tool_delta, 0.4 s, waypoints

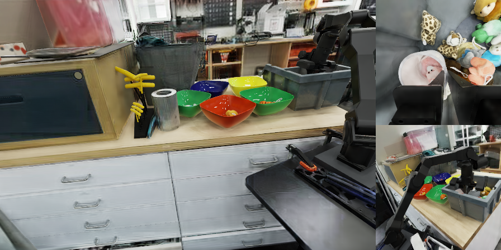R 548 274 845, -17 98 6, 91 13 39, 4. Camera 393, -4 48 87, 100 8 0

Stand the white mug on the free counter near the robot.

R507501371474539510496
